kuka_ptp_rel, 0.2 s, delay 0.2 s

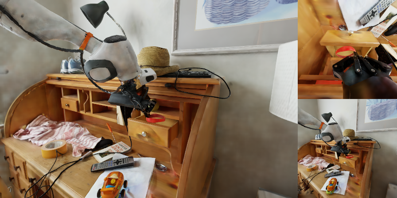R joints 0 28 -26 -99 50 146 -65, 723 -266 258, 53 6 -85, -12 99 0, 2. Camera 236 -662 454, 77 61 -20, 62 -78 0

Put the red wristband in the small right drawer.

PTP_REL {A1 -0.95, A2 2.45, A3 1.30, A4 1.66, A5 0.77, A6 0.73, A7 -0.40}
GRIP(0.0)
